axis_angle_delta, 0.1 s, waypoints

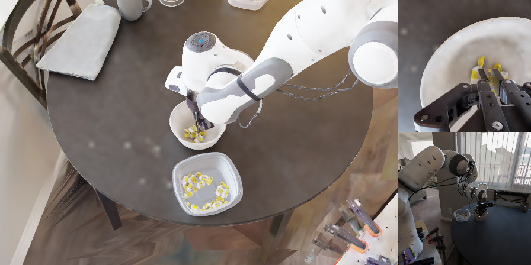R 651 108 44, 0 -1 -100, -94 34 0, 13. Camera 163 580 1082, 38 -37 -85, -69 -72 0

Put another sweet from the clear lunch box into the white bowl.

position: -0.2 0.0 0.1; rotation: 0.28 0.93 -0.25 0.2; gripper: 0.0
